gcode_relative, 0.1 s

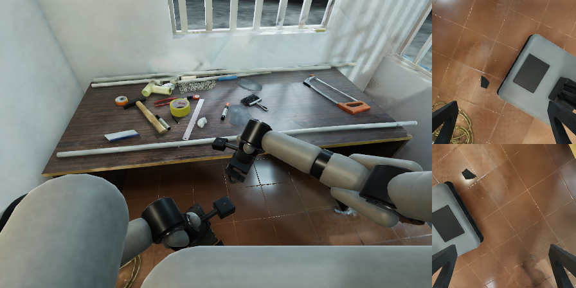R 515 -10 86, 10 20 -97, 90 -44 1, 89. L 291 81 87, 18 -34 -92, -86 -51 2, 89. Base. Camera 63 60 686, 70 0 -72, 0 -100 0

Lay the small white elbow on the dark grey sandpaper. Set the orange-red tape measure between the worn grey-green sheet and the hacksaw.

T1 G91 G1 X-3.1 Y-0.7 Z-4.1 A-1.0 B0.8 C0.7 S89.4
T2 G91 G1 X-6.8 Y-4.8 Z-0.6 A-0.1 B0.4 C-1.0 S88.7
